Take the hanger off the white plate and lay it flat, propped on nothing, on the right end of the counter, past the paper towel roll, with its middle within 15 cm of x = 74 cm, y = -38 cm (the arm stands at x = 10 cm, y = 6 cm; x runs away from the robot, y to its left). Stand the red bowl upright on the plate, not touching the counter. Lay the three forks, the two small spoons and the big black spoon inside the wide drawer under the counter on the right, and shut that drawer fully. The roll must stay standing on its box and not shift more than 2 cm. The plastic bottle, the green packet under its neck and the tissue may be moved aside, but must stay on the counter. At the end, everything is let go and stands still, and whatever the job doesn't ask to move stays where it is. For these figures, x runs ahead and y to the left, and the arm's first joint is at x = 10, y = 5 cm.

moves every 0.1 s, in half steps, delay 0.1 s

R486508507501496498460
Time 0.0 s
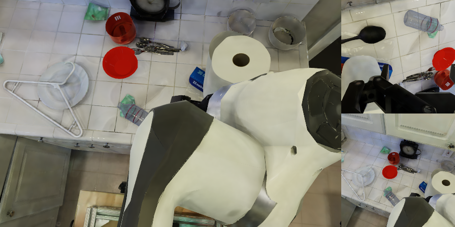C575 R514628281478595524407472523088e486558153

R471518511502494496460
R448530523502488495460
R431540531503486493461
R431540532505486494472
R425542534505486494482
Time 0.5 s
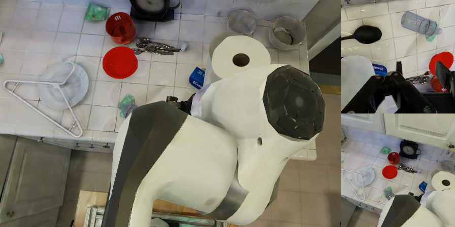C575 R506633284479595522404475516043e487557154

R425542536505486494492
R419544538505484494500
R438534531503488497500
R436534530503490497500
R434536534506488496500
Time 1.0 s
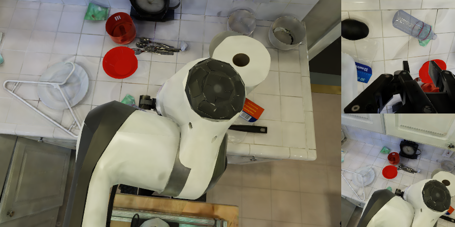C575 R493640289481596522402479505035e488555158

R424540538506486496500
R436534530503490497500
R436536530503488497500
R432538533504488495500
R424542538504486495500
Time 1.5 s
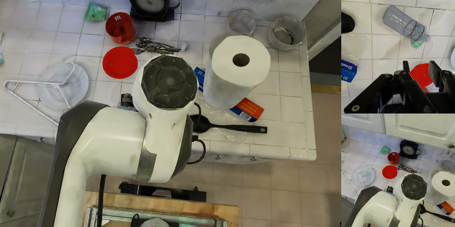C575 R483646294482596522402482497035e489553164

R436534530503490497500
R435536532503490497500
R432538535504488495500
R421540539504486495500
R435532532503490497500
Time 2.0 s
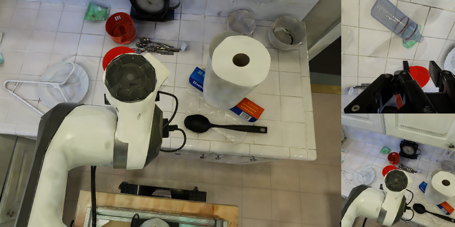C575 R469655299484596522402487486035e489550174

R432534535503490497500
R429534541503490497500
R419538545503488497500
R433530538503490499500
R428534538503490497500
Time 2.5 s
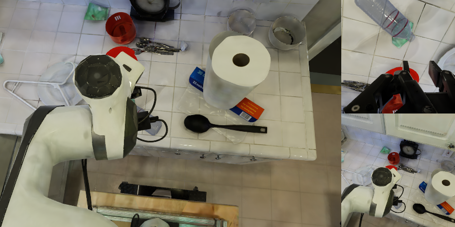C575 R459661303486596523403491478035e487549183

R426536539503490497500
R417540539504490495500
R432532535504492495500
R432534535504492495500
R428536538506492496500
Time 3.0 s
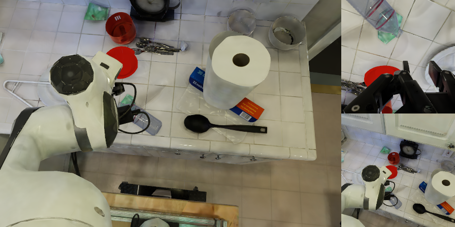C575 R446668307486596523405494470035e484548195

R421540539507490494500
R432532533506492496500
R429534532506492496500
R425536534508492497500
R416540535509492495500
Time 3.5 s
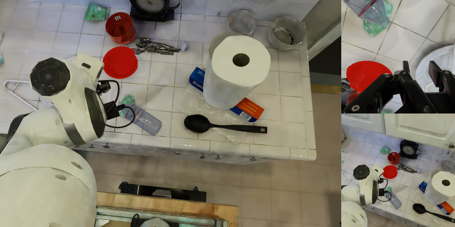C575 R435675311488596526407499463035e480550206

R430534530507494499500
R426536528507494499500
R421538530510494498500
R414540531511494496500
R429534527507496499500
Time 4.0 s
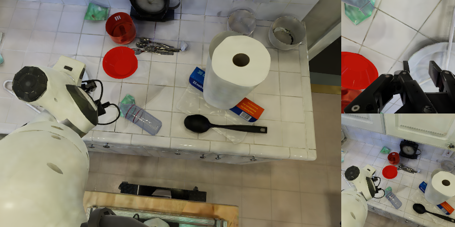C575 R421683314491595530410505457035e476553218

R428536529509496500500
R426538533512496499500
R417542533512494497500
R431534526510496498500
R430534528509496500500
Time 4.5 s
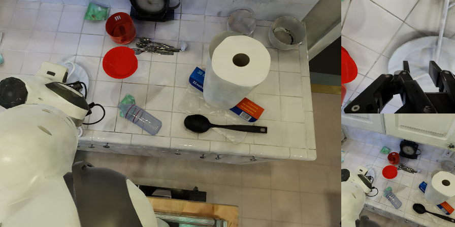C575 R409690316491594534412509454035e470558227

R434530530512498499500
R439528529512498499500
R442526527510498498500
R451522522509498500500
R460516521507498499500
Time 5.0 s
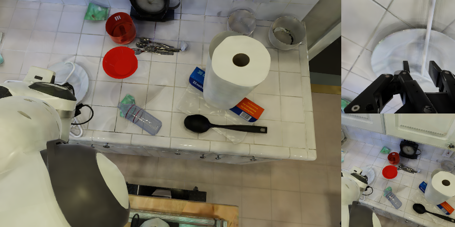C575 R398696319492592539413513452034e462563233

R469512521506500501500
R473508521506500501500
R477506518506500501500
R476506515506500501500
R476506515
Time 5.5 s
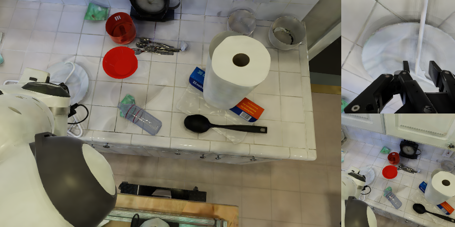C575 R393699320493591541414515451034e458566235

R476506515506500501500
R481504513
R486502511
R491498511
R493496510
